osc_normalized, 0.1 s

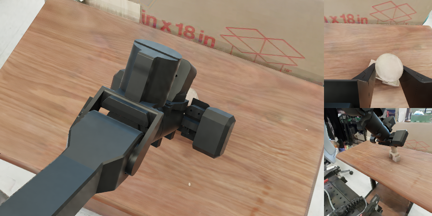R 520 -41 82, 67 -18 -72, -10 -98 15, 27. Camera 248 -123 667, 39 18 -91, 42 -91 0

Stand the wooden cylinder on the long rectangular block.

[0.001, -0.005, -0.003, 0.004, 0.001, -0.007, -0.34]
